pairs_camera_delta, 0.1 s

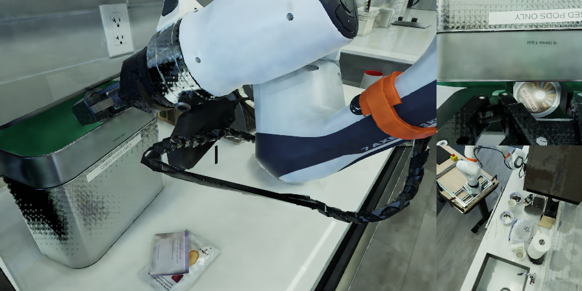R -179 -56 416, -78 17 60, -47 47 -75, 50. Camera 401, 1 -84 -54

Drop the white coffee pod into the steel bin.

position x=+6 y=+1 z=-3 rotation rx=-0.1 ry=+0.0 rz=-0.1 grip=-40
